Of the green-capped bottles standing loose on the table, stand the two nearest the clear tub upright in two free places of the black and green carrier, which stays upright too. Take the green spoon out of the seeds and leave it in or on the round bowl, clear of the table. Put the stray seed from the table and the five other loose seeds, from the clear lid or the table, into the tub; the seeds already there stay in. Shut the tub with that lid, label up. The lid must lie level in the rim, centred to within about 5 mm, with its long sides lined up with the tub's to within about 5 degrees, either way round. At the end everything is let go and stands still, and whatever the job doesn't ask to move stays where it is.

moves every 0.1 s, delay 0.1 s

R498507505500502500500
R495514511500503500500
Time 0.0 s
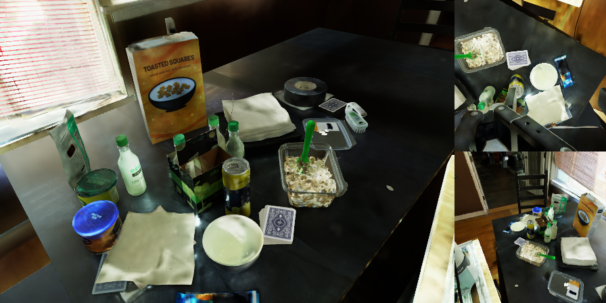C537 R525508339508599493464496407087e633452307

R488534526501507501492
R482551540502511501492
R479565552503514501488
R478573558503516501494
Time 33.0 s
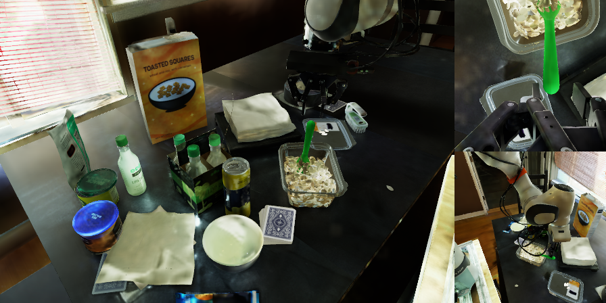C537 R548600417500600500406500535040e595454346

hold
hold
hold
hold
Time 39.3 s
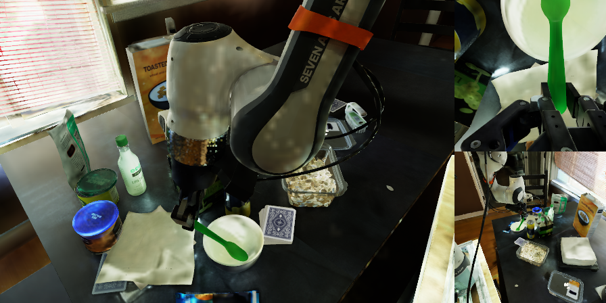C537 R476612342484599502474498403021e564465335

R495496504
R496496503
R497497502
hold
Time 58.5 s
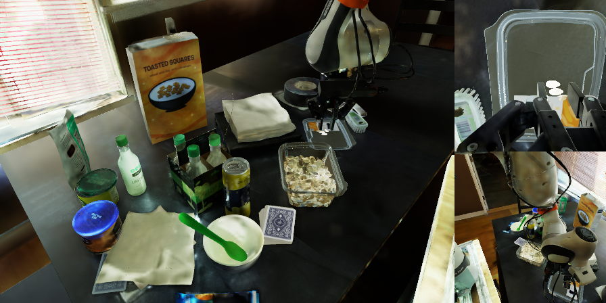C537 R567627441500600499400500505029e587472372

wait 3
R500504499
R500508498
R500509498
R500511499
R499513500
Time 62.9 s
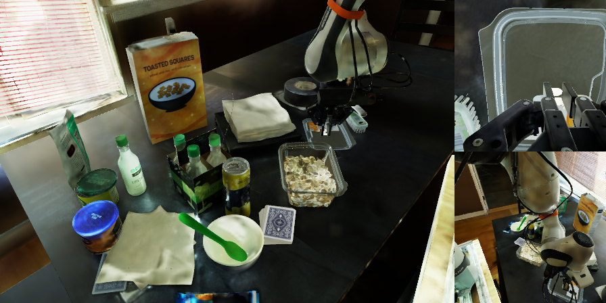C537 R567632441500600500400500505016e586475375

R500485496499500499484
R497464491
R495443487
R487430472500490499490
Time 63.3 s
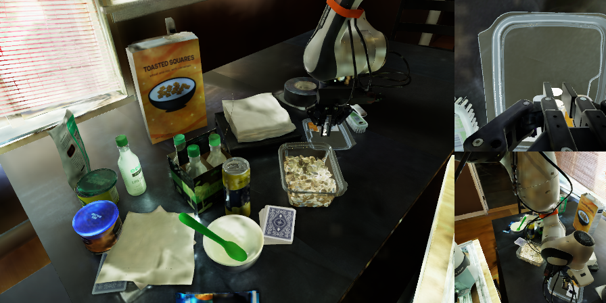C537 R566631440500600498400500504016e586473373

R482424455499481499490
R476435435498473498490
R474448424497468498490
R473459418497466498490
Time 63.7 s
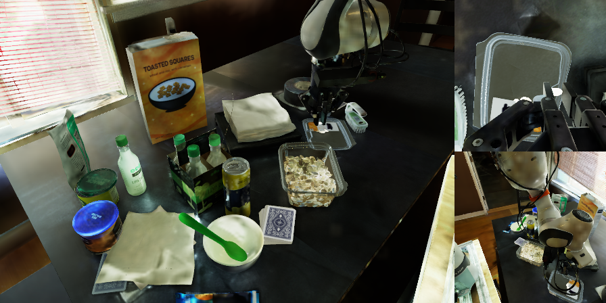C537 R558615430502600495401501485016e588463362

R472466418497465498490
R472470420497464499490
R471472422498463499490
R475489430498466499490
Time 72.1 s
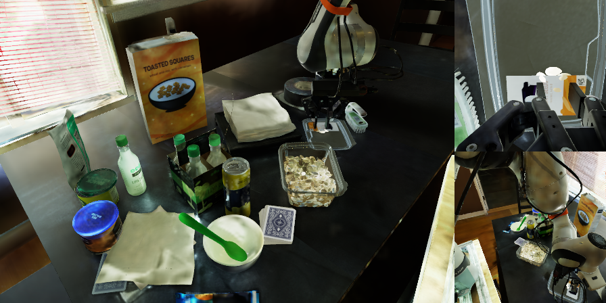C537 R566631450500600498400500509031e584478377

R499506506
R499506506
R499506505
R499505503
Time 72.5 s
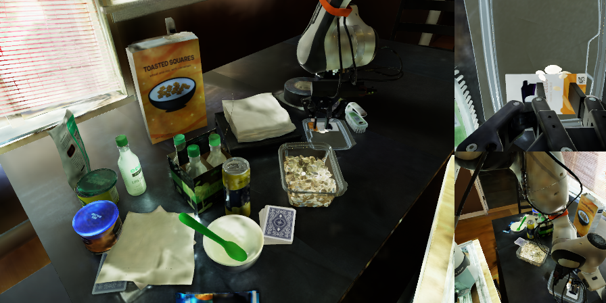C537 R566632451500600499400500510031e584479378

R499502502
hold
hold
hold
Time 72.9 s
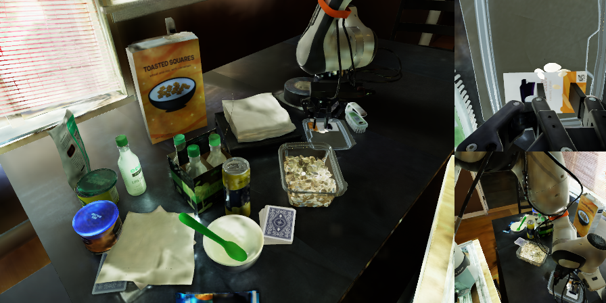C537 R566633451500600499401500511031e583479378

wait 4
R501499499
hold
hold
R501499499500500499491
R501499499500500499491
R501500499500500499477
R501500498500500499484
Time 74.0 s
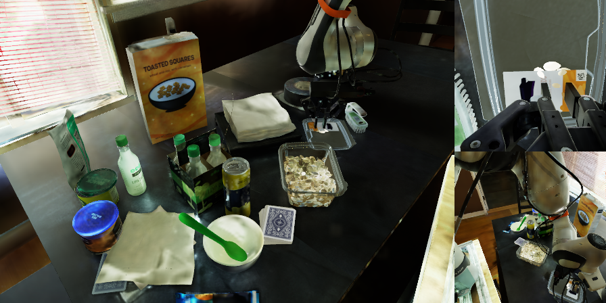C537 R566632452499600500401500511019e583479378

R500500498500500499481
R500500498500500499485
R499492495500500499485
R499484491500499499485
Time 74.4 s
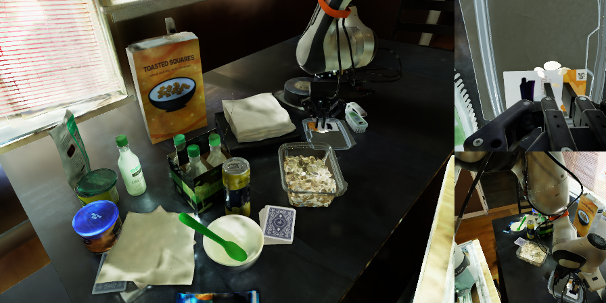C537 R565632452500600500401500512016e583479378

R493471471499503498490
R489458451498507498490
R484448430498511497490
R482442415497513497490
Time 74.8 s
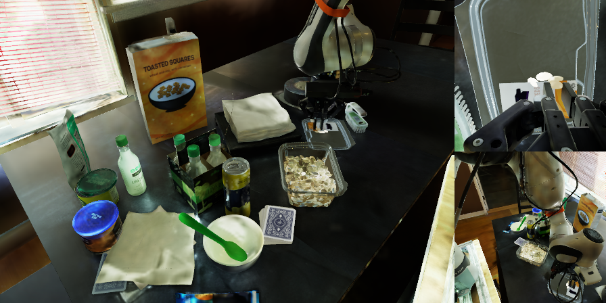C537 R562629446502600500401502516016e581476373

R482440407496514497490
R484441403496514498490
R486442403496514498490
R487444404496514498490
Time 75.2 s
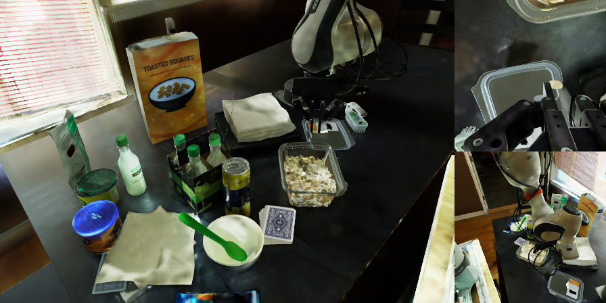C537 R553616420507600498405507530016e583462354

R487446404496515498490
R486449405496516499490
R488476414496514499490
R491504423497512500490
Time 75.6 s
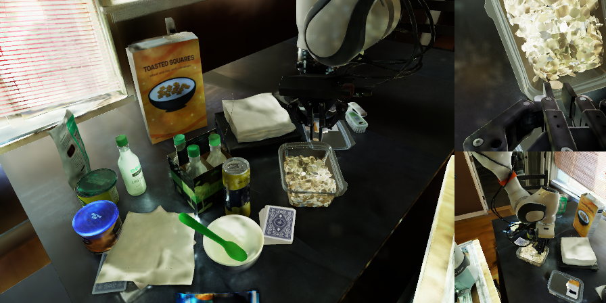C537 R547606397509599495410511542016e590454341

R498530447497508500490
R501547470498505500490
R502544489499503500490
R502537499
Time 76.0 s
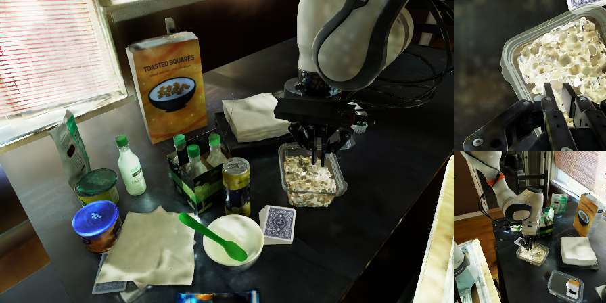C537 R546614380509599492414512550016e588454339

R500522503
R497509505
R495500505
R495496505499499503490
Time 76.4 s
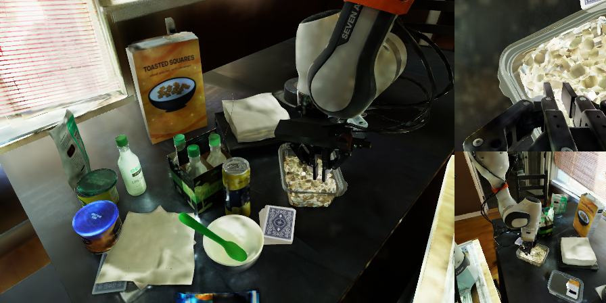C537 R547621380511599492415514550016e580457341

R497495503
R499496501
R500497499
R500497497
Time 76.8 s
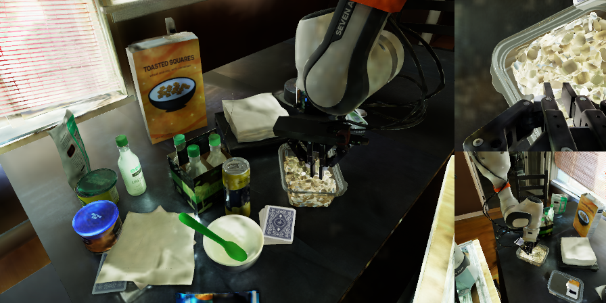C537 R546620381509599492414512549016e580458342

R500497497
R501497497
R502498497
R503499497
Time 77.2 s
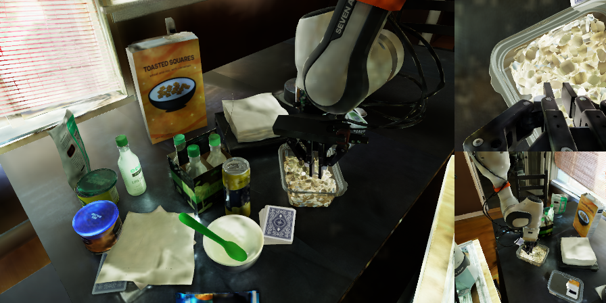C537 R545620381509599492414511549016e581457342

R503500497
R502500498
hold
hold
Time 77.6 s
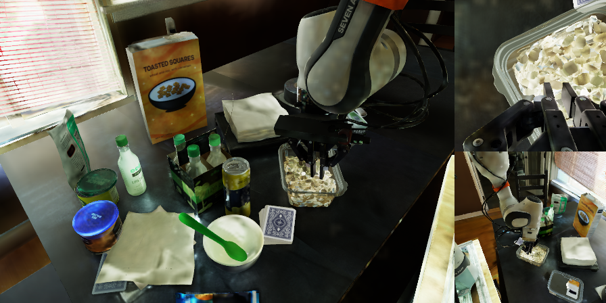C537 R546620381509599492414512549016e581457342

hold
hold
R500500500500500500514
R500499500500500500511
R500499500500500500511
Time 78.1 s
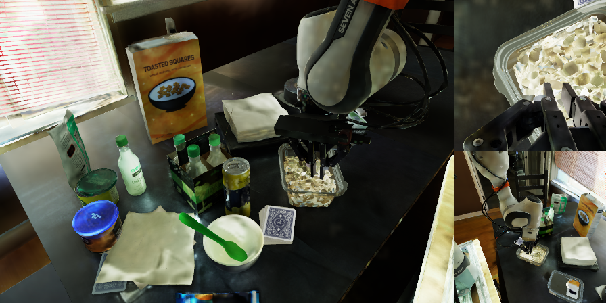C537 R546620381509599492414512549020e581457341

hold
R501490500
R501482500
R502457502
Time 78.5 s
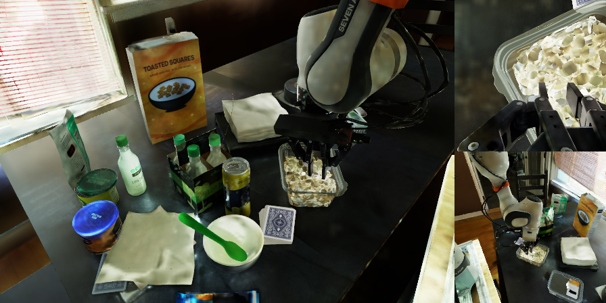C537 R545619381508599492414511549027e583456341

R503435505
R512436526502505500500
R520444547503510502500
R529477566504514502500
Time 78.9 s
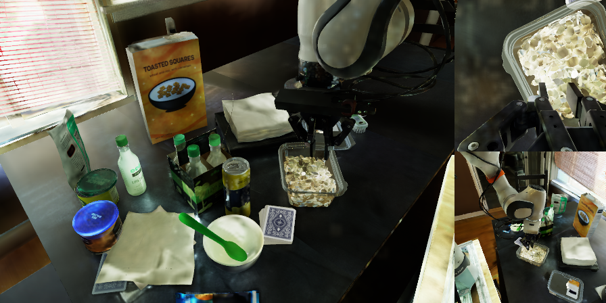C537 R546605384508599491414511550027e595452337

R535506578504515501500
R536529585504514499500
R533542589504514499500
R531550593505513498500
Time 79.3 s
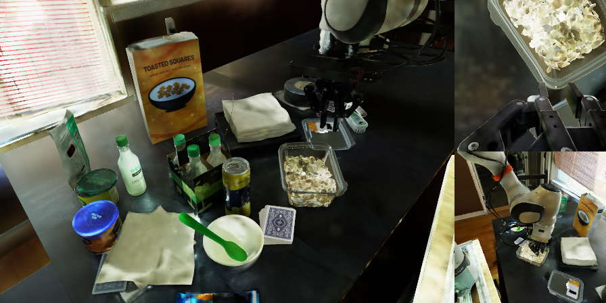C537 R556601403501600492423506564027e599452340

R530553596506513498500
R528553592506512498500
R525551587505512498500
R519547573504509498500
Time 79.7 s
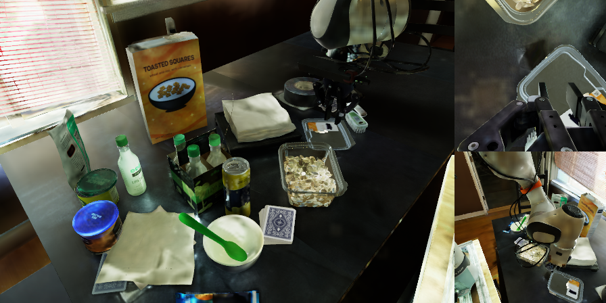C537 R566611427499600496434502576027e588459354

R514544561503507499500
R507539544503503499500
R502536531
R499528520
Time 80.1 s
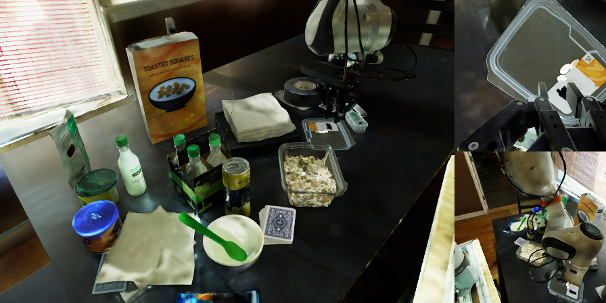C537 R571621442499600498441501581027e583468366

R498520514
R498515511
R499511509
R499510509
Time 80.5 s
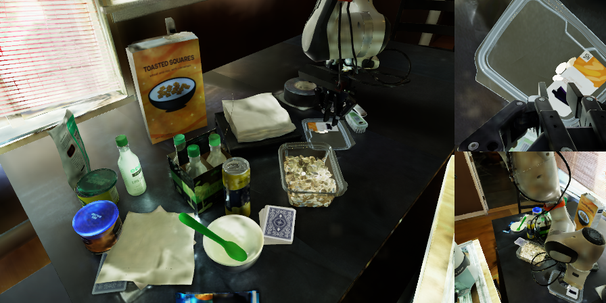C537 R571624444499600498441501581027e581472369

R500510508
R500510507
R501509505
R500506503
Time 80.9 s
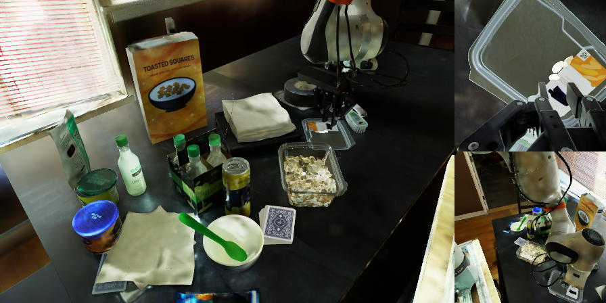C537 R571626446499600499440500580027e580473370

R500502501
hold
R499497499
R500497499
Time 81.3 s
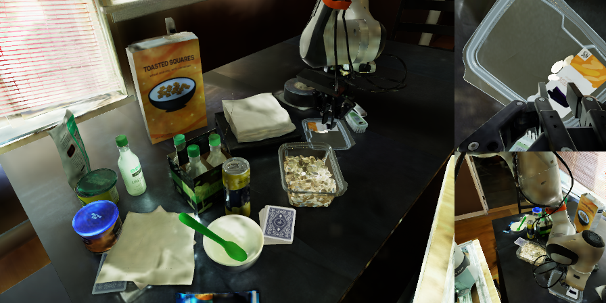C537 R571627447500600500440500580027e580474371

R500497498
R500497498
R500497498
R500497498
R500497498
R500497498
R500498498
R501498497
R501499497
R501500497
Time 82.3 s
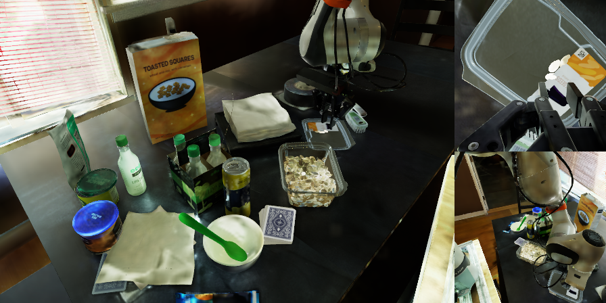C537 R570627447500600500440500580027e580474371

R501500497
hold
hold
hold
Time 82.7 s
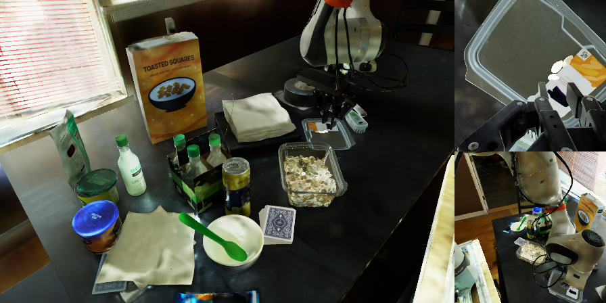C537 R571627446500600500440500580027e580474371

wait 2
R499505500
R498509500500498500500
R498512500
R498514501
R500516503
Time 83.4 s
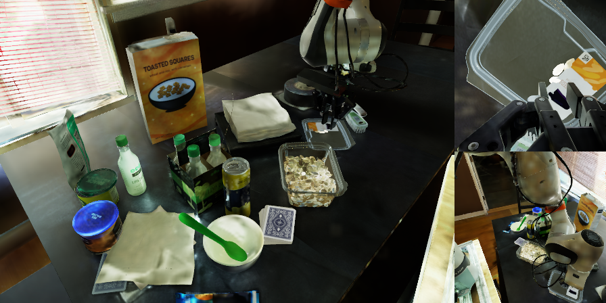C537 R570627445499600499439500579027e580474371

R501516504
R501516506
R500515507
R500514508
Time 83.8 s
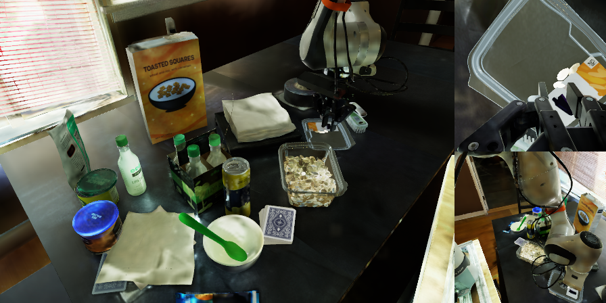C537 R570629444499600498439501579027e580475372

R499514508
R499513509
R499512509
R499511509
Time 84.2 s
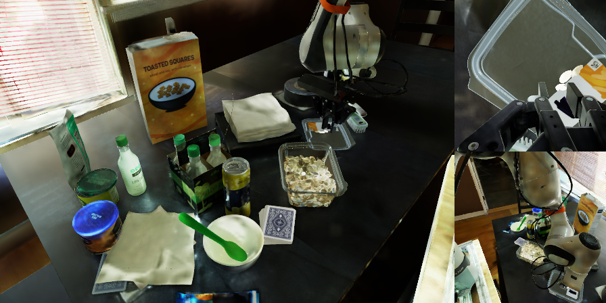C537 R570630444499600498439501579027e579476372

R499510510
R499510510
R499509509
R500507506
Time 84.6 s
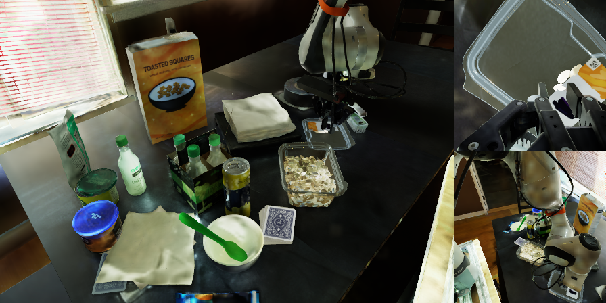C537 R570631445499600499439500579027e579476373

R500504504
hold
hold
hold
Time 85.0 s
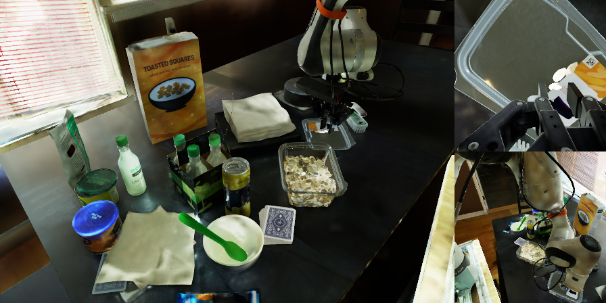C537 R570633446500600500439500579027e579478374

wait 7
R500500499
R500499499
R500499499499499500494
R500499499499499500494
hold
R500500498
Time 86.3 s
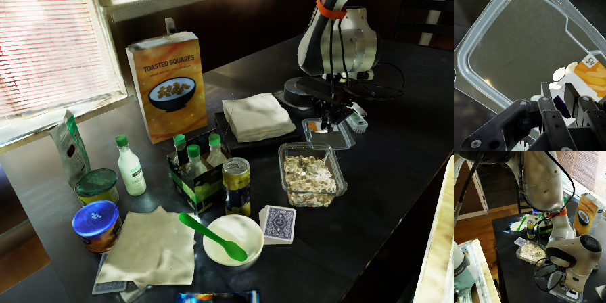C537 R570633447499600500439500579021e579478374

R500500498
R500500498
R500500498
R500500498
R500500498
R500500498
R500499498499500500486
R500499498499500500486
R500500498500500500482
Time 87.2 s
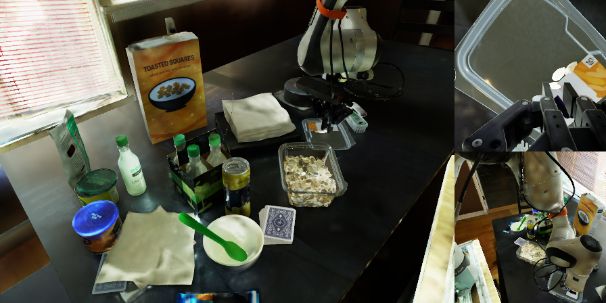C537 R570632447499600500438500579017e579478374

R500500498500500499484
R499492495500500499484
R498484493500500499484
R490470475499489499490
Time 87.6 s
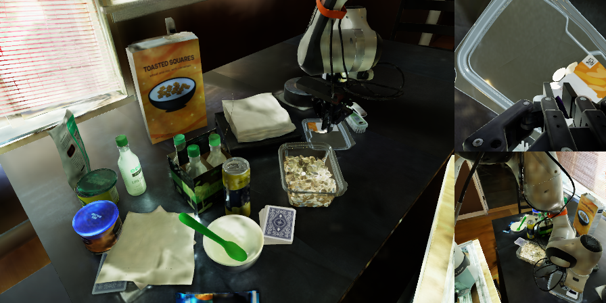C537 R570632446499600500438500579016e579477374

R483456458498478499490
R476443440498468499490
R473435427497462500490
R472432419497460501490
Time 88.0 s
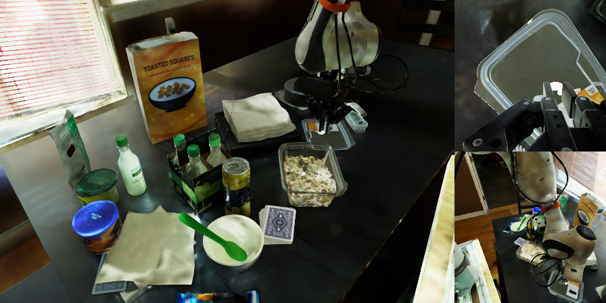C537 R565626437502600496423504563016e579472367

R473433416497459501490
R475435416497459502490
R475437416497459502490
R475444417496456503490
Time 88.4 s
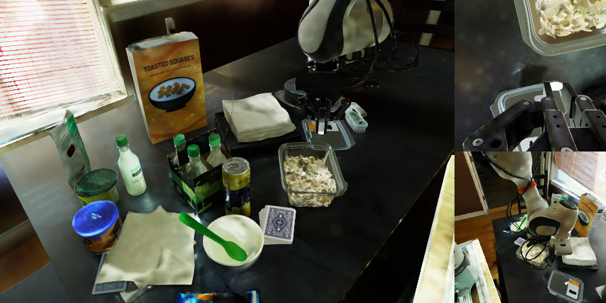C537 R555611414507599492404509525016e587459351

R474450418496453503490
R478485431497463503490
R482518445499474503490
R492543467500486502490
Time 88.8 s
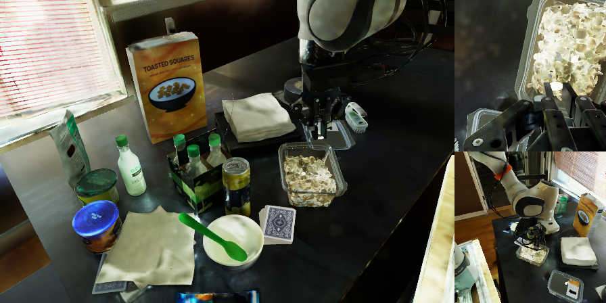C537 R546603389511599489402508480016e594452340

R496556485501493503490
R497550498502498503490
R496539505503500502490
R494521508503500502490
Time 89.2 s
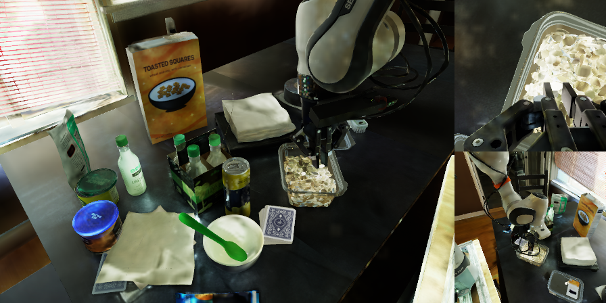C537 R547616383512599488404508474016e586455342

R490507509503501503490
R489498509503501504490
R489495509503501505490
R490495507503501505490
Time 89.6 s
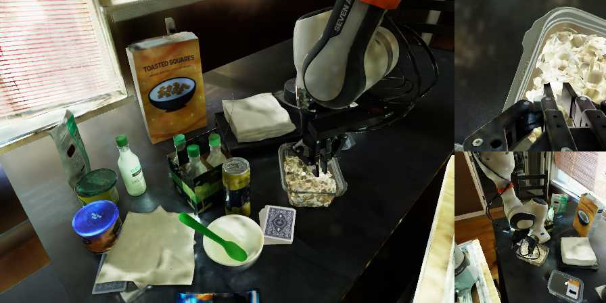C537 R548621384513599489404509473016e581458345

R491495507503501504490
R494495505502501503490
R496496503
R498496501
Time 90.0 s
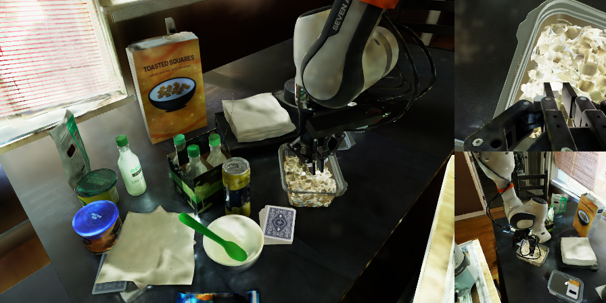C537 R546620385510599491404507474016e581458345

R499497500
R500497499
R501498499
R501499498
